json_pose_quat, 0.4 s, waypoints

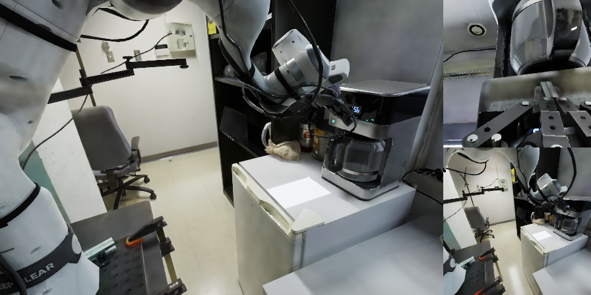R 833 83 265, 64 -16 -75, 23 97 0, 1. Camera 216 -391 510, 32 85 -41, 92 -39 -8
{"arm": {"position": [0.833, 0.083, 0.265], "rotation": [0.352, 0.109, 0.929, -0.042], "gripper": 0.001}}

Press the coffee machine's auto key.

{"arm": {"position": [0.810, 0.110, 0.268], "rotation": [0.357, 0.109, 0.927, -0.040], "gripper": 0.000}}
